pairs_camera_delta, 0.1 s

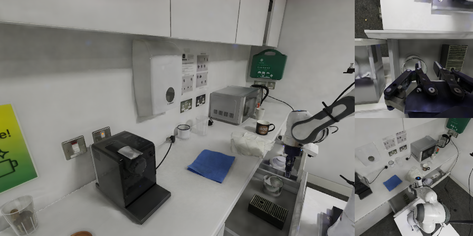R 595 298 920, -2 98 21, -63 15 -76, 36. Camera 590, 0 -93 -36

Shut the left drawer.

position x=+44 y=+5 z=-18 rotation rx=-6.7 ry=-1.6 rz=-0.5 grip=-1
